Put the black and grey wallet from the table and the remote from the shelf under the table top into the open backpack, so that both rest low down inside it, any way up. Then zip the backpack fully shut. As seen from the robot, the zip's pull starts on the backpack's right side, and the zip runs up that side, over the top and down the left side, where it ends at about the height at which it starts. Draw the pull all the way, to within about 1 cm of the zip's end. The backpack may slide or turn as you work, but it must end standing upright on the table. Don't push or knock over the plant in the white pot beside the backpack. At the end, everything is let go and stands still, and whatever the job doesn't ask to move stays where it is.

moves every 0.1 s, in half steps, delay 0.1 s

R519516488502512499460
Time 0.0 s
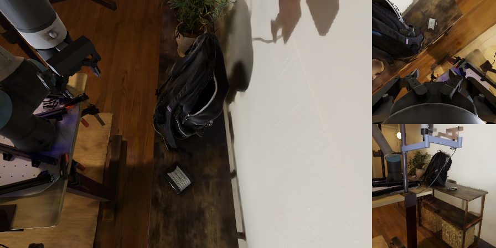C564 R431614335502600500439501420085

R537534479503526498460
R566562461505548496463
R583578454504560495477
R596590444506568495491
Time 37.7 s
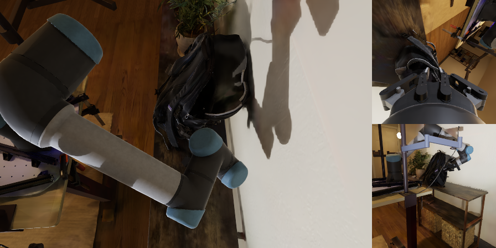C564 R498674333451550571431428503028

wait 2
R500500503500500500495
R500500503500500500495
R499500506
R501500507
R499500508
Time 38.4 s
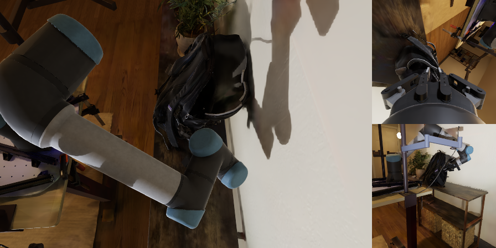C564 R498674333451550571431428503023

R499500508
R500500510
R500498510
R500498510
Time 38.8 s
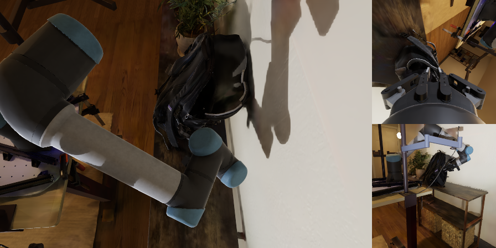C564 R498675334451550571431428503023

R500498510
R500496510
R499496511
R499496511
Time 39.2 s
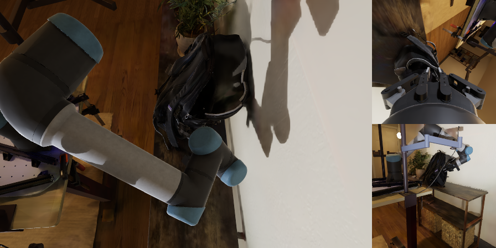C564 R498675335451550571431428503023

R500496510
R500496510
R500496510
R500496513
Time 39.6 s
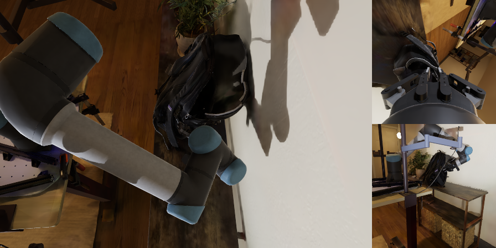C564 R498675336451550571431428503023

R501494512
R501494512
R500494510
R500494510
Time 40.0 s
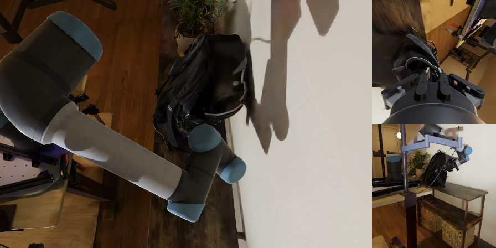C564 R498675337451550571431428503023

R500494510
R500496510
R500496510
R499496508
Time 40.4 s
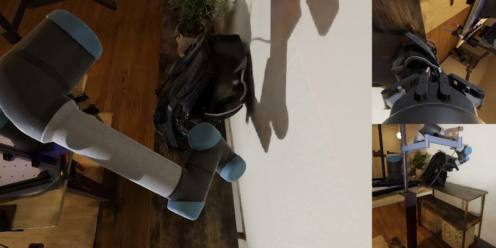C564 R498675338451550571431428503023

R499496508
R499496508
R500498510
R501498507
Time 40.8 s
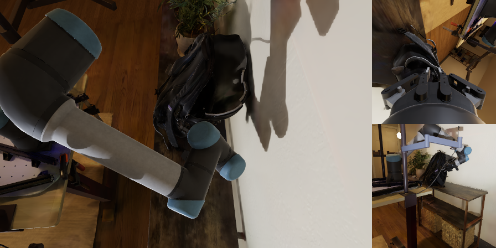C564 R497675339451550571431428503023

R500500500
R500500500
hold
hold
